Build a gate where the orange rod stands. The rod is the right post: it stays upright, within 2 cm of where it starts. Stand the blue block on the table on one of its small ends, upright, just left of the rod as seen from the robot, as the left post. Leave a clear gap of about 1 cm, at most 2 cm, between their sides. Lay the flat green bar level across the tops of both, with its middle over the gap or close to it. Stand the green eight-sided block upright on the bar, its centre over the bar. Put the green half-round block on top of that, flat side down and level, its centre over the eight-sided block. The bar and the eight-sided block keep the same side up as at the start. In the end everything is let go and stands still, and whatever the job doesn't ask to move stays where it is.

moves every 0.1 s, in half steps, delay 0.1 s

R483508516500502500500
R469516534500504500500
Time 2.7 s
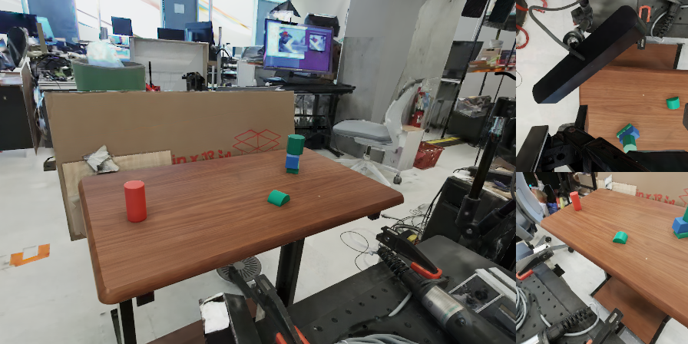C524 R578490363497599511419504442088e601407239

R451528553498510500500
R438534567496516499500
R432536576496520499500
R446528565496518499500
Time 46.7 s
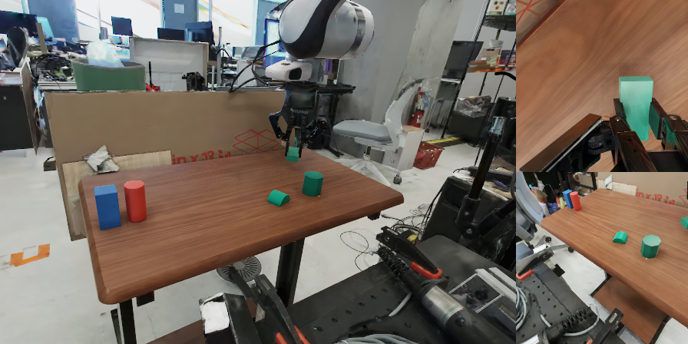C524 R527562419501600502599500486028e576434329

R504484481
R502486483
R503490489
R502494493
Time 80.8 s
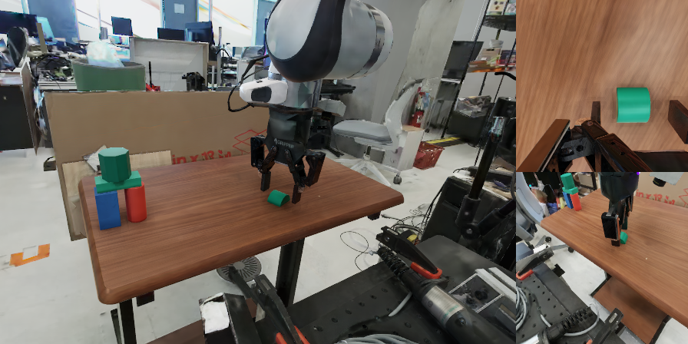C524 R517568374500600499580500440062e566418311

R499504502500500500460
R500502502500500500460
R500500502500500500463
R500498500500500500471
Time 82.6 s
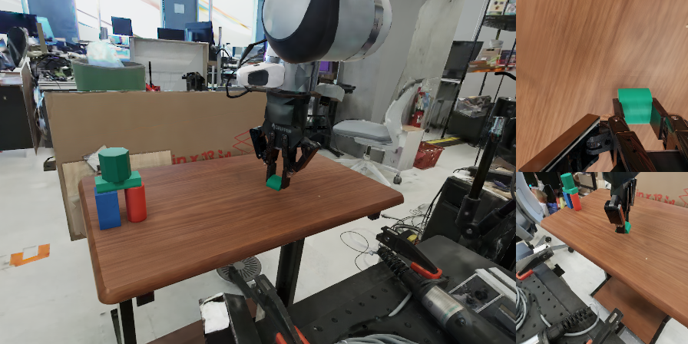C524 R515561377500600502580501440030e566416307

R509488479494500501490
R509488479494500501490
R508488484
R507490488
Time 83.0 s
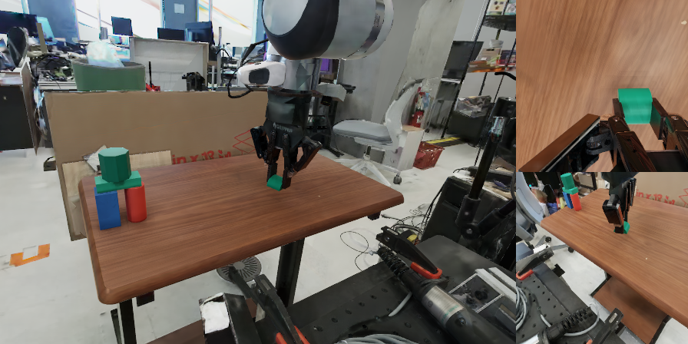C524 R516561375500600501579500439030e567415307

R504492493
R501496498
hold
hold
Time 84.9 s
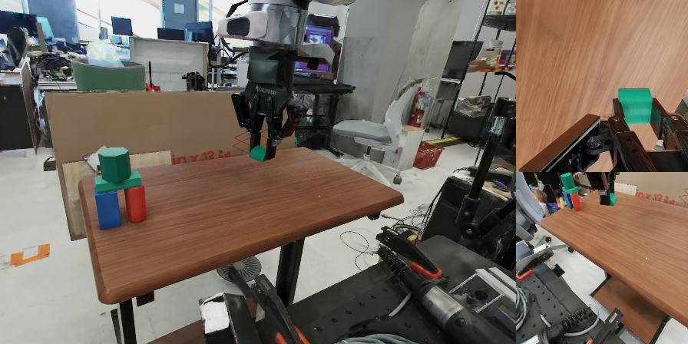C524 R504543370499600499581500441030e567410296

R411454466500506498490
R415464471500506498490
R413468474500508498490
R409472475500508498490
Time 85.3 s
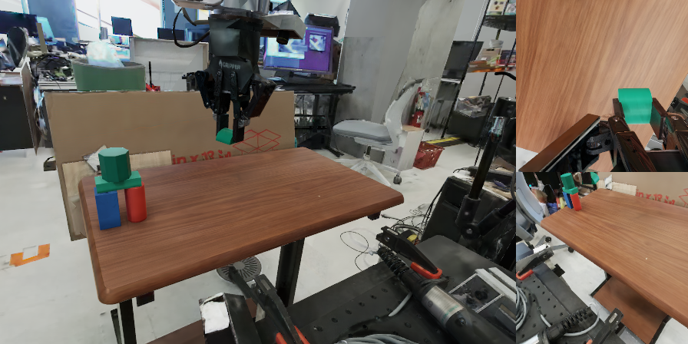C524 R491536363499600499582500442030e565409293

R405478474500506498490
R401486475500506498490
R400490477500506498490
R401496481501506498490
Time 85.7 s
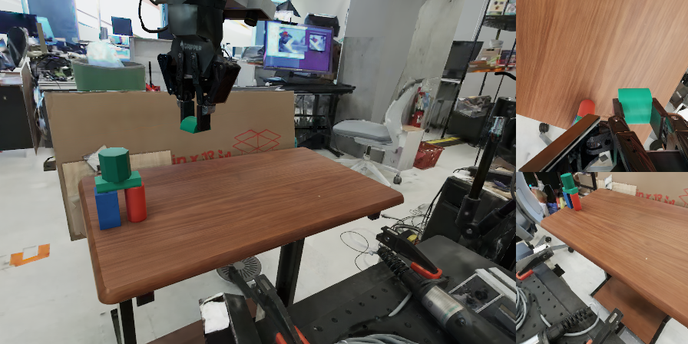C524 R478531357499600499581500442030e562409292

R401500483503506497490
R404502484503506497490
R406510486503506497490
R415514490503506497490
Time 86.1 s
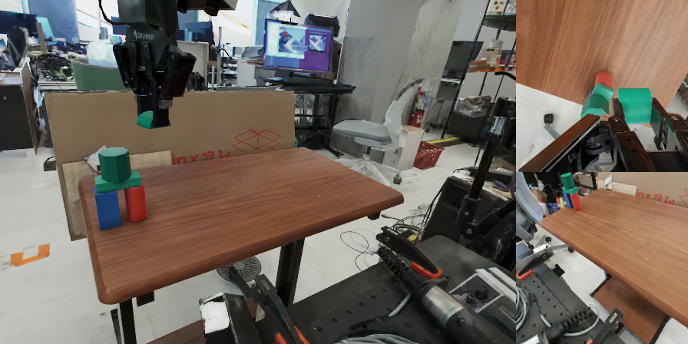C524 R464529351498600498581500442030e557412294

R427516495503506495490
R450516504503506495490
R464526511503506495490
R475532514505506497490
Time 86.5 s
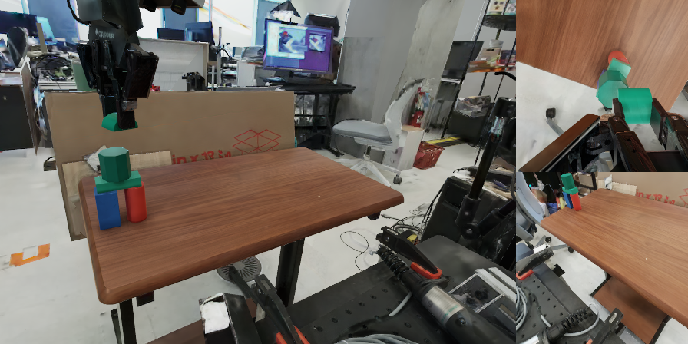C524 R455530348498600497581500442030e552415297

R479536513505506497490
R480536511505506497490
R481534513506506499490
R481532515508504498490
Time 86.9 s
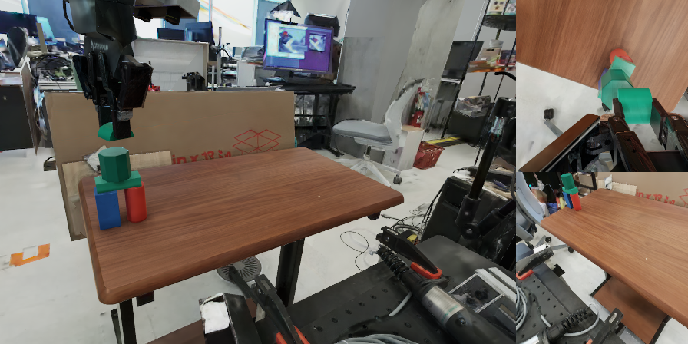C524 R454534347500600496581498441030e551417299

R484530518508504500490
R484530518508506500490
R484528518508506500490
R486522518508506500490
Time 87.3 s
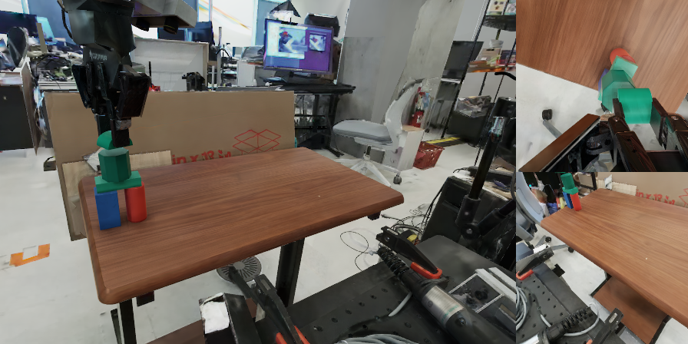C524 R454536347500600496581497442030e550418301

R486518518508504500490
R486514520508504500490
R486512520508504500490
R486512520508504500490
R486512520508504500490
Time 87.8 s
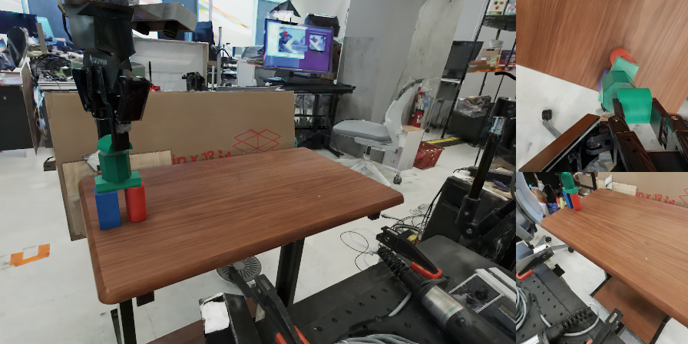C524 R454537347500600496581497441030e549419301

R487512515506504501490
R490508509
R495504505
hold
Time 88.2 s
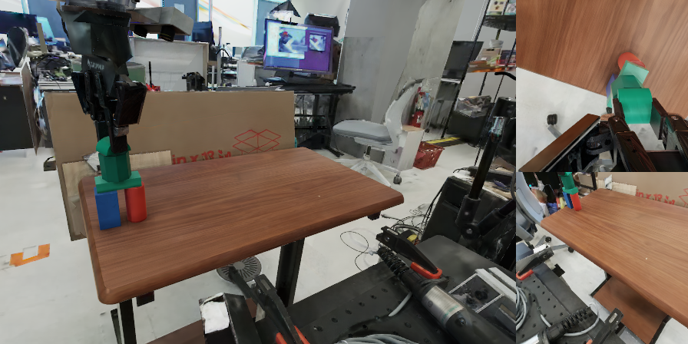C524 R452539349500600499580499440030e548420302

hold
hold
hold
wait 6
R503498497500500500538
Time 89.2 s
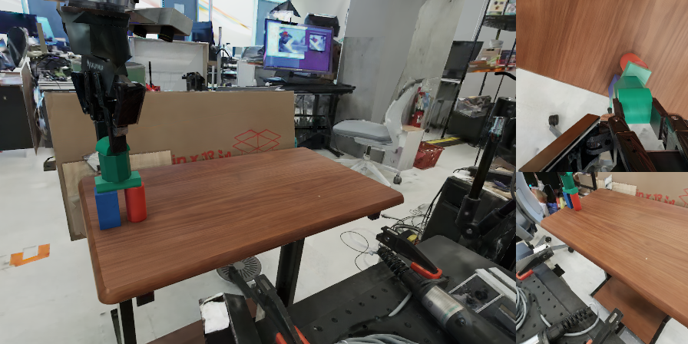C524 R452539350500600499580500440030e547420302

R503498497500500500538
R503498497500500500537
R503498497500500500528
R503498497500500500519
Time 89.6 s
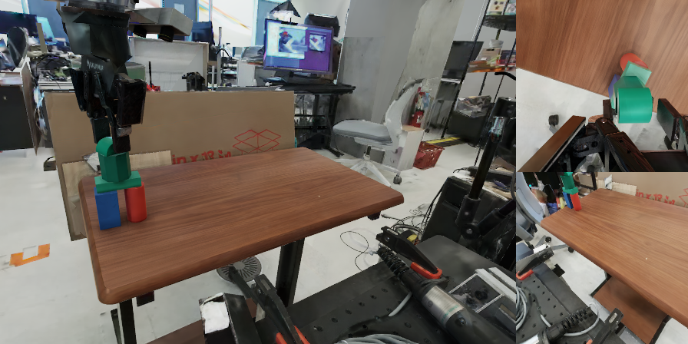C524 R452539350500600499580500440052e547420302

R503498497500500500510
hold
hold
hold
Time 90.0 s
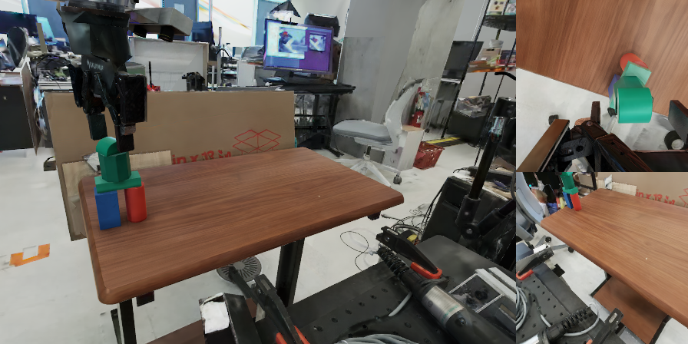C524 R452539350500600499580500440067e547420302

hold
hold
hold
hold
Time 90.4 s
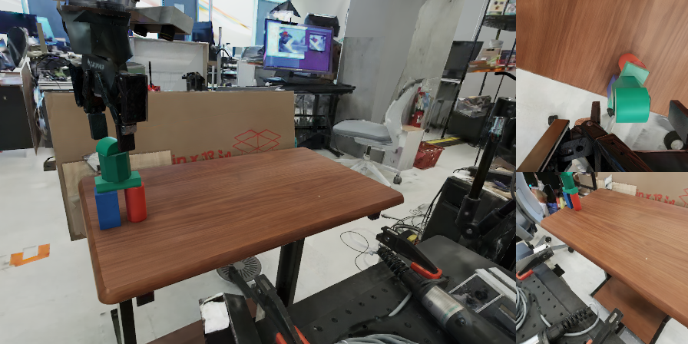C524 R452539349500600499580500440067e548420301

R498480500500500500522
R498458500500500500522
R498424500500500500519
R500398498498500499510
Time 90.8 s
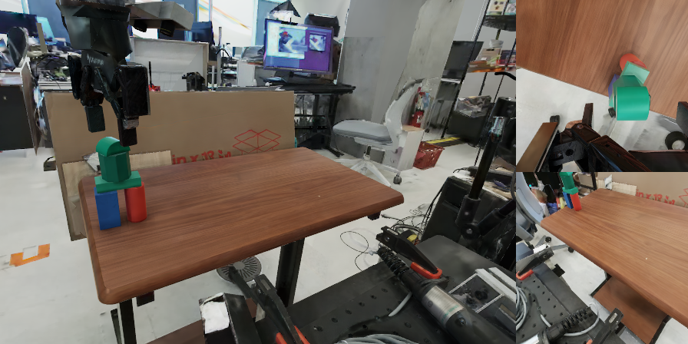C524 R452536350500600501580501440083e549419300

R501398494
R501408494
R501444494494498499500
R499474496494496499500
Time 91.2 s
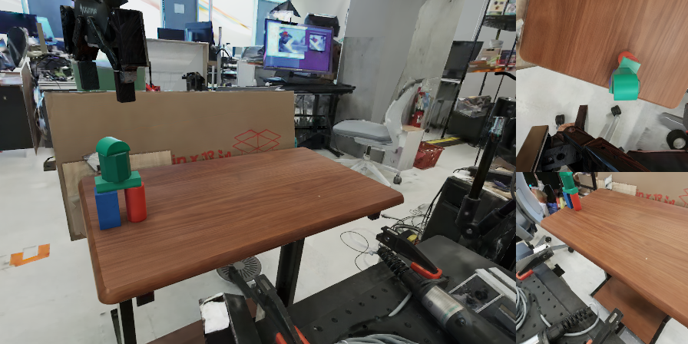C524 R452522350500600503579502438088e552415296

R497494497492496500500
R497500497491496498500
R497502497491496498500
R497502495492496500500
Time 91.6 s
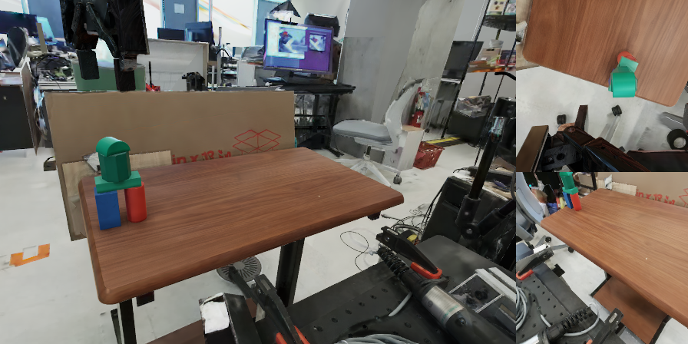C524 R453520350500600503579502438088e552414295

R493500498492496500500
R492500500494496501500
R490502502
R492504502
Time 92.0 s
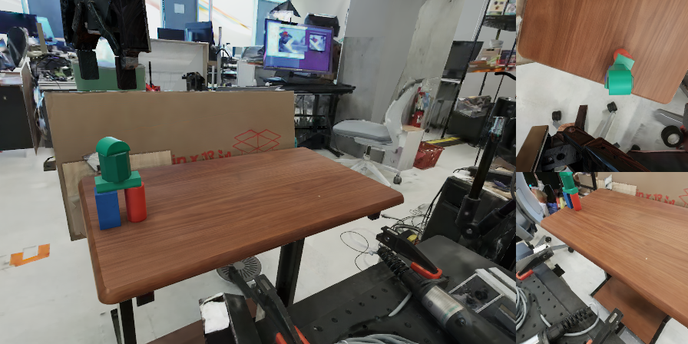C524 R453520349500600500580500440088e552414295

R496504501
hold
hold
hold
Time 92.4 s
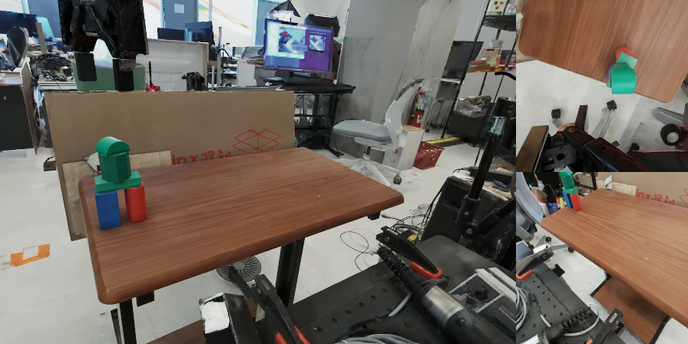C524 R452520349500600499580500440088e552415296

hold
hold
hold
hold
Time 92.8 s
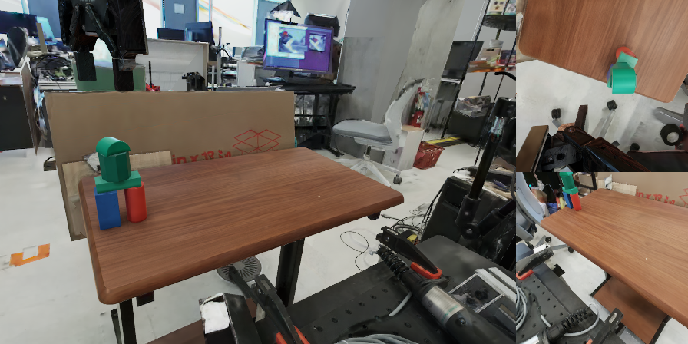C524 R452520349500600499580500440088e552415296

hold
hold
hold
hold
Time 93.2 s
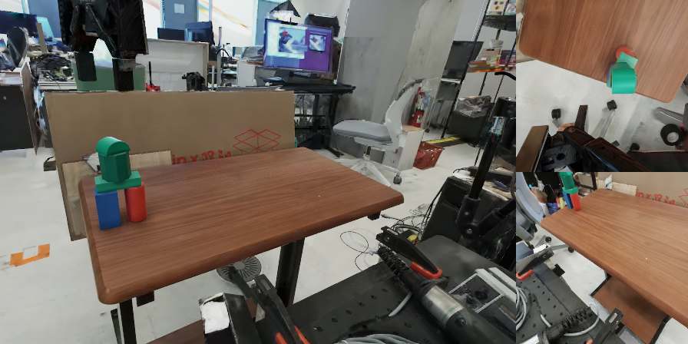C524 R452520349500600499580500440088e552415296

hold
hold
hold
hold
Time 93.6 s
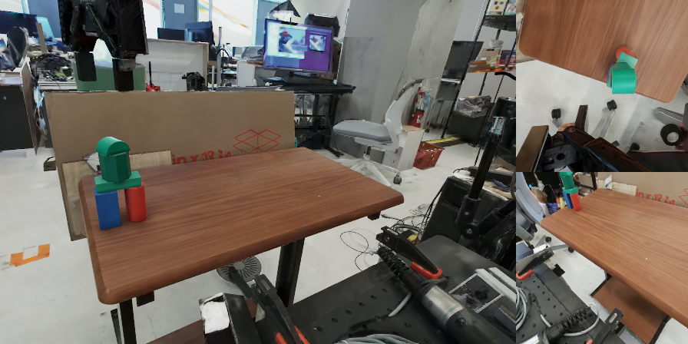C524 R452520349500600499580500440088e552415296

done
